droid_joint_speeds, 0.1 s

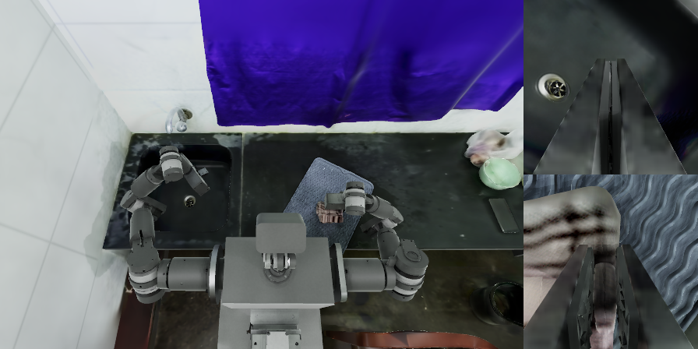R joints 150 -80 39 116 64 -135 -95, 307 -298 47, 10 -10 -99, -3 -99 10, 8. L joints -145 -68 134 -117 -67 119 -19, 381 293 127, 8 -16 -98, -80 -60 4, 0. Camera -122 36 1208, 46 1 -89, 0 -100 -1

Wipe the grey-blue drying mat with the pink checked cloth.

[0.19, 0.01, -0.26, 0.00, 0.41, 0.14, 0.40, 1.00, -0.04, -0.09, 0.04, 0.04, 0.01, -0.03, 0.23, 1.00]
